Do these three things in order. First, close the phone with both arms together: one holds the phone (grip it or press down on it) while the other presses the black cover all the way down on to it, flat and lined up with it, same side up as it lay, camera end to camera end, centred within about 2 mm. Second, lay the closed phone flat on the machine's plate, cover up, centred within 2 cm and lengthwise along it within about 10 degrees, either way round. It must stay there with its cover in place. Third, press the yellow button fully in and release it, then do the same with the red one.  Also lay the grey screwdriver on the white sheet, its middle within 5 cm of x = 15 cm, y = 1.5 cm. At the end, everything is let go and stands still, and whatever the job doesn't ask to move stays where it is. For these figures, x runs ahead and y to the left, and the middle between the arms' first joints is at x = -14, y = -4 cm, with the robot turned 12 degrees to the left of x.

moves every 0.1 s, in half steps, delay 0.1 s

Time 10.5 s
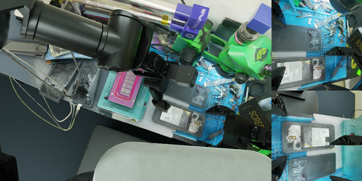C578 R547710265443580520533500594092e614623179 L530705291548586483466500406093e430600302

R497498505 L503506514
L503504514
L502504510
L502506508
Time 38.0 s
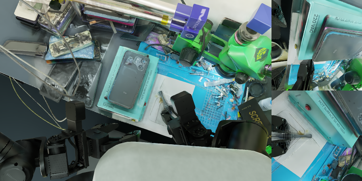C578 R522707279478585548591500542013e593646195 L494697263568565535573436476090e388613270

R502494501500500500518 L500500500500500500460
R498488500500500500508 L502498500500500500460
R496478501500496502500 L502498501500500500460
R492472502502494501500 L500498500500500500460
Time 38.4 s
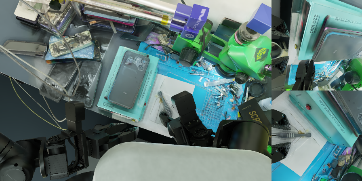C578 R522706279478585548591500542031e594645195 L494697263568564535573436476041e388614270

R486476503505484505500 L500500500500500500465
R478482502508476506500 L500500500500500500479
R490490501505484503500 L500500500500500500492
R485492498505484503500
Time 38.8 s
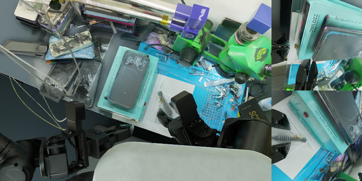C578 R519701279470582548586501552031e597642197 L494697263568564535573436476000e388614270

R481494499505480505500
R485494500505480505500
R487494499505482505500 L501500504
R487494499505482503500 L501500506
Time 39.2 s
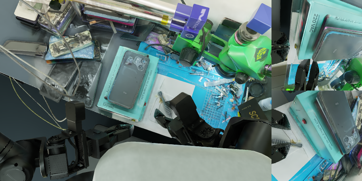C578 R516700280461579547578502562031e602639199 L494697263568564535573436476000e388613270

R485496498505482503500 L502500510
R487494499505486503500 L502500508
R491498496503488503500 L502498508
R489496499503488503500 L500498508
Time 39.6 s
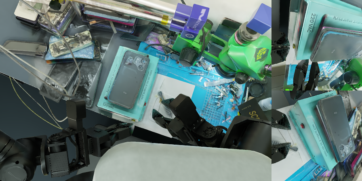C578 R513699280454576545571502570031e605636200 L495697264568564535573436476000e388613271

R494498500502488501500 L502498508
R494498500502490501500 L501498506
R496500499502490501500 L501500506
R493500498502492501500 L501500504
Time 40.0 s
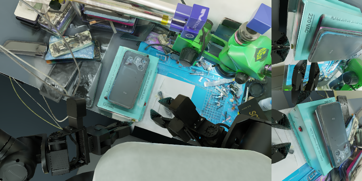C578 R511698280449575543565502576031e606634201 L495697265568564535573436476000e388613271

R498500499502494500500 L501498504
R495500497500494502500 L501498504
R496498499502494501500 L501500504
R498500499502494500500 L501498506
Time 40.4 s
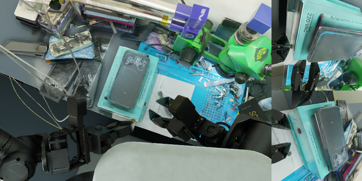C578 R510698280446573542562501578031e607633202 L495697266568565534573436476000e388612271

R498500499500494502500 L501498506
R498498500500494502500 L502498508
R500502500500494500500 L502498508
R496500499502494500500 L502496508
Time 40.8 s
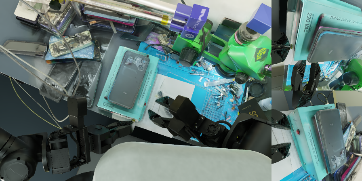C578 R509697280444572540559501581031e608632202 L495698266568565534573436476000e388612271

R496500499502494501500 L502496510
R495498497500494502500 L501496510
R500500498500494500500 L501496510
R498500499502494500500 L502498508
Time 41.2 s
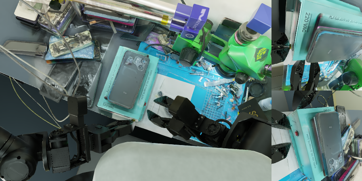C578 R508697279441571539555500583031e608632203 L495697266568565534573436476000e388612271

L502498508
L502498508
L501498506
L501498506
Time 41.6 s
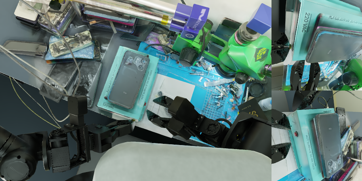C578 R507697279441571538554500584031e608631203 L495698266568565534573436476000e388612271

L502498508
L501498506
L501498506
L501498506
L501498506
L501498506
L501498506
L501498506
L501498506
L501498506
R500500500500500502468 L498496499502500500540
R500500500500500502468 L495496489502500500540
R500502500498500500477 L495498489500498500540
R498500499498500500495 L490502484498500500540
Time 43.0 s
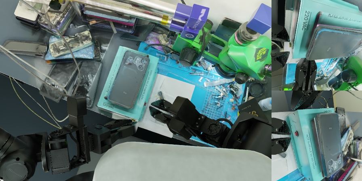C578 R508697279441571538554500584002e609631203 L495696266569564535572436475029e388612271

R496498501 L490498476498502500540
R499496502 L488500478497502503540
R495498503 L489498480497500503533
R493498504 L488494486499500502520
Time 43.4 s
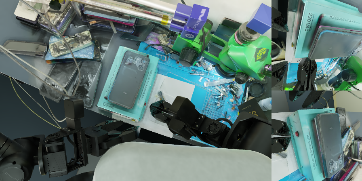C578 R507697279440571538554500584000e609631203 L494695265569563536572436475076e386612270

R492500502 L488494485496500501510
L490498486
R496500501 L493496487
R496502501 L493496489
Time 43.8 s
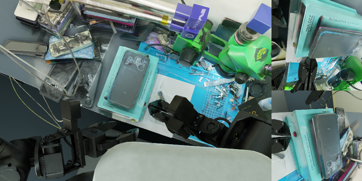C578 R506697280440571538554500584000e608632204 L493693264569563536572435476092e385610268

R496500501 L493494489
R498502500 L493496487
R496502501 L493496487
R496502501 L493498487
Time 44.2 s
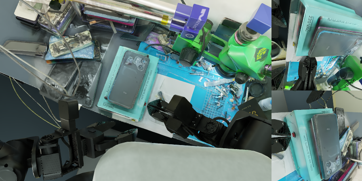C578 R505697280440571538554500584000e607632205 L492692264569563536572435476092e383608267

R496502501 L495498489
L495498489
L495498489
R498502499 L495498489
